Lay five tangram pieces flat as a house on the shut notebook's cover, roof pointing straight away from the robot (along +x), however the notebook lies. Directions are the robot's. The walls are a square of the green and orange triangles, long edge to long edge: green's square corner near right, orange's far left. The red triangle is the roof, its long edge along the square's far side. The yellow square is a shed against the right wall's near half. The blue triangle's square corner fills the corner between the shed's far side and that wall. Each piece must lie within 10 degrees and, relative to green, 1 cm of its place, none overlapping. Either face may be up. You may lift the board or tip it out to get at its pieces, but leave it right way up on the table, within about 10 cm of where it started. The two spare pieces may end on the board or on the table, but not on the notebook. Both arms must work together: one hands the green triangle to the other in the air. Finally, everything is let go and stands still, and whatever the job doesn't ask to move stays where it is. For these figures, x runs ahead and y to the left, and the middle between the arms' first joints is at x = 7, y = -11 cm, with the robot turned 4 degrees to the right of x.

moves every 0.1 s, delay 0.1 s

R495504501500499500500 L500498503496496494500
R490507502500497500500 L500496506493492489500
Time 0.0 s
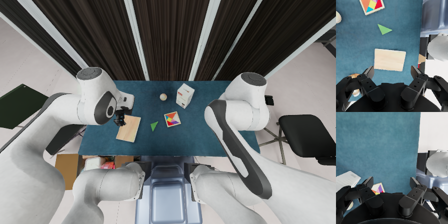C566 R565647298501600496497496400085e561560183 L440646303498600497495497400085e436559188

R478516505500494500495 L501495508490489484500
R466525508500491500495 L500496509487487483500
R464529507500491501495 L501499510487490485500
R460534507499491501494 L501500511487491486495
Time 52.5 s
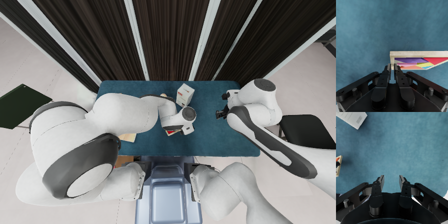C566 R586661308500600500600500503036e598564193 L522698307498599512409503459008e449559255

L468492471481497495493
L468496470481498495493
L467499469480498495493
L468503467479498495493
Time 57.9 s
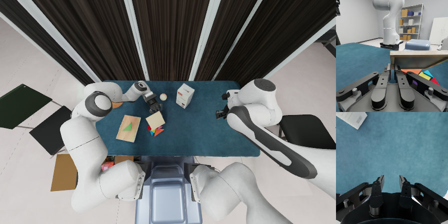C566 R586661308500600500600500503036e598564193 L488698326552524418416502446007e413607296

L511481494526500519493
L511486493526500519493
L510491492525500518493
L510494492525500518493
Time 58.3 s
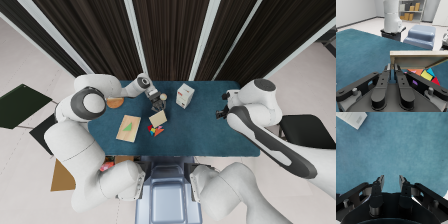C566 R586661308500600500600500503036e598564193 L494693326546551428415502447007e418589289

L511497493525500518493
L512498494526500518493
L512499494526500519493
L512498494526500519493
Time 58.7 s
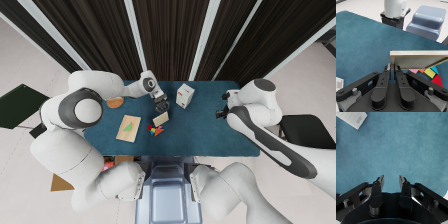C566 R586661308500600500600500503036e598564193 L499692325538572442415502447007e426575279

L511498495526500519493
L510498496526500518493
L510498497526499518493
L510499498526499517493
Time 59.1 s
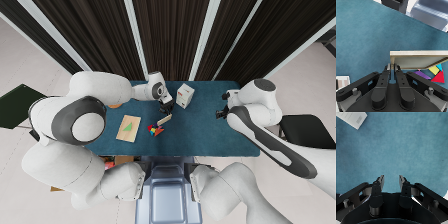C566 R586661308500600500600500503036e598564193 L505693324525589461415500448007e435566270

L510499498526499517493
L511500499526499517493
L510500500527499516493
L511501501527499515493
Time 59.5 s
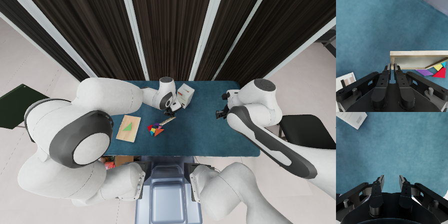C566 R586661308500600500600500503036e598564193 L510694323511597480415499448007e442562263

L511501502526499514493
L512501502525499514493
L513501503525499513493
L514501504525499513493
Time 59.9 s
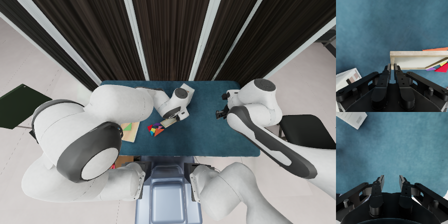C566 R586661308500600500600500503036e598564193 L515697323492599508415497448007e450561259

L516503504525499512493
L517505504524500512493
L517509505523499513493
L519513508522499513493
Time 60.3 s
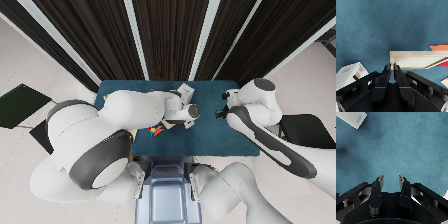C566 R586661308500600500600500503036e598564193 L518698322479592534415499448007e458562258

L521519511522499513493
L523524513521499513493
L523528513521499513493
L522530513521499512493
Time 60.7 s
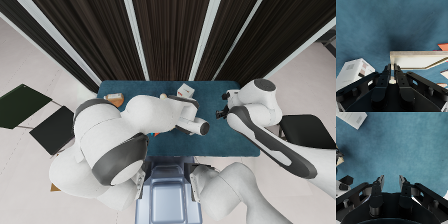C566 R586661308500600500600500503036e598564193 L522702324467577554415499448007e467567261

L518524512515499509493
L515522512513499508493
L513517513512499507493
L511514514512499507493
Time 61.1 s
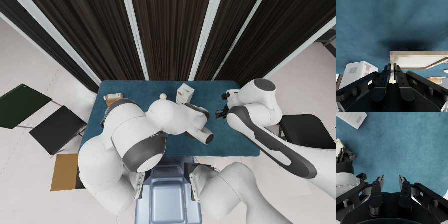C566 R586661308500600500600500503036e598564193 L526709325460565564415499447007e477576265

L510510510509500505493
L509511507506500503493
L507510506504500501493
L504507506
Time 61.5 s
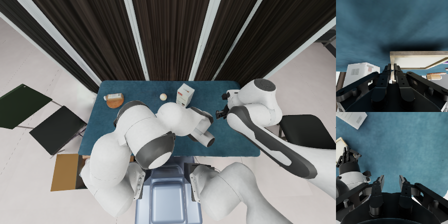C566 R586661308500600500600500503036e598564193 L528712326457559568415499447007e482580267

L503507506
L503507505
L504507505
L505507504
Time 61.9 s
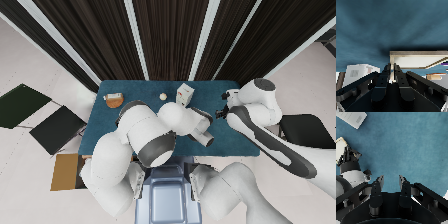C566 R586661308500600500600500503036e598564193 L527714327457559569415500447007e483582267

L505506504
L505505504
L505504504
L505503504
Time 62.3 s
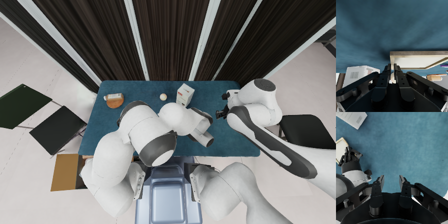C566 R586661308500600500600500503036e598564193 L527715327457559568415500447007e483583268

L504503504
L504502504
L504502503
L503502502
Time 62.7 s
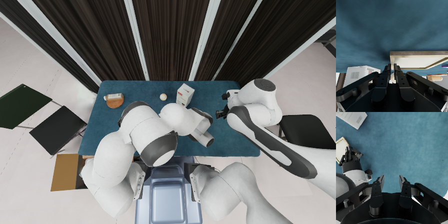C566 R586661308500600500600500503036e598564193 L528715327457558569415500447007e484583267

L502501501
hold
hold
L499502500
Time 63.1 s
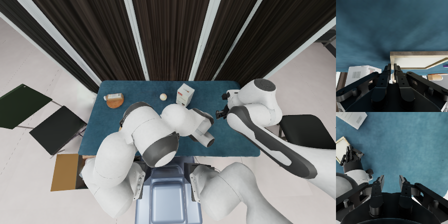C566 R586661308500600500600500503036e598564193 L529715328457557570415500447007e485584267

L499502500
L499502500
L499502500
L499502500
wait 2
L499502500499500500516
L499502500499500500516
L499502500499500500516
L500501500499500500507
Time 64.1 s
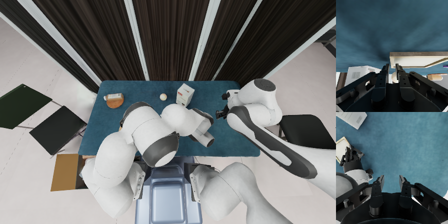C566 R586661308500600500600500503036e598564193 L528716328457557570415500447020e485584267

L502498500
L502498500
L501498500
L501498500
L501498499
L500498499
L500498499
L499489498
L497480497498500499500
L487465492492501496500
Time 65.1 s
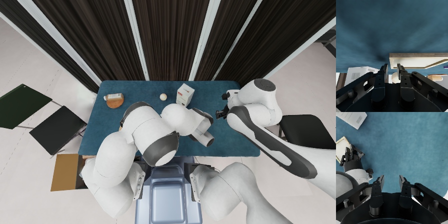C566 R586661308500600500600500503036e598564193 L529716328457558569415500447024e483582267

L475451487486502493500
L459451479482502491506
L446454474482501491506
L447465473486501493506
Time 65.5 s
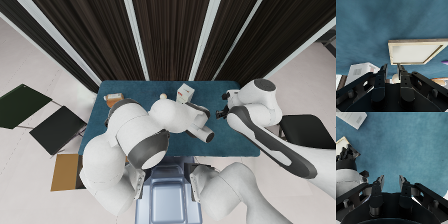C566 R586661308500600500600500503036e598564193 L526707327465572560414501449029e474573264

L445478468486501494500
L447488465486501494500
L450493465486501495500
L448493466485500494506
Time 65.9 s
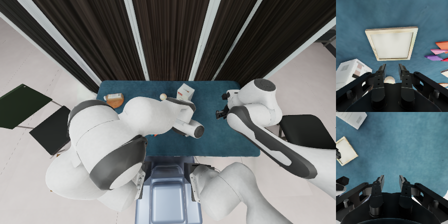C566 R586661308500600500600500503036e598564193 L513703321473583549413500452030e461563257

L447492467485500494506
L449491470486500494506
L446491470487500493500
L446491469487500493500
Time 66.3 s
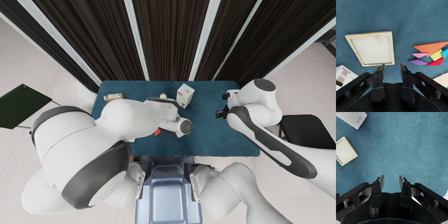C566 R586661308500600500600500503036e598564193 L501703314480591535412499453036e454558250

L448492470487500493500
L448492469487501493506
L448493469487501493506
L451493470488501493505
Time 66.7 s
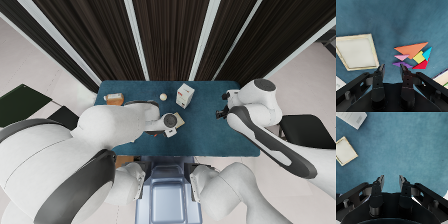C566 R586661308500600500600500503036e598564193 L489703308488597520411499454041e448554243

L455495471490500494500
L461496473491500494500
L469497474493500495500
L477498475494501495500
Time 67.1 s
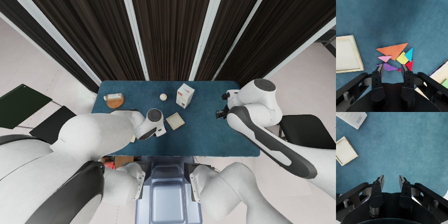C566 R586661308500600500600500503036e598564193 L476703303494599509411499455041e445553237

L482498478495500496500
L486498480495500497500
L488498481496500497500
L490499482496500498500
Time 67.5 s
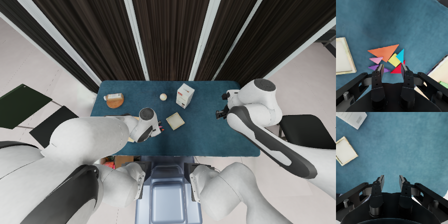C566 R586661308500600500600500503036e598564193 L472704301498600505410500456041e443552235

L490499481496500498500
L490499481496499498500
L491498482496499498500
L493497483496499498500
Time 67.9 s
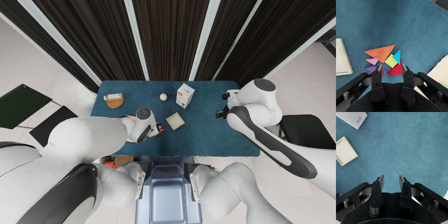C566 R586661308500600500600500503036e598564193 L469705300499600502410500456041e442552235

L496496484497500499500
L498496484
L499496485
L499496485
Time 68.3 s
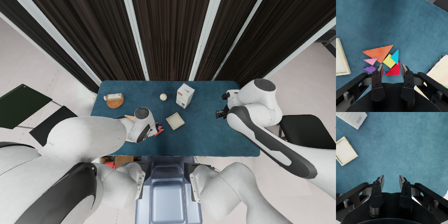C566 R586661308500600500600500503036e598564193 L468705299499600501410500457041e442552235

L499496485
L499495487
L499495491
L499496495
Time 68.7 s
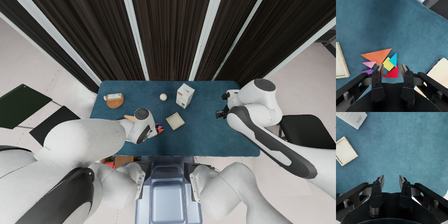C566 R586661308500600500600500503036e598564193 L468704296500600499410499457041e441552232

L499498499
hold
L500502502
L501503502
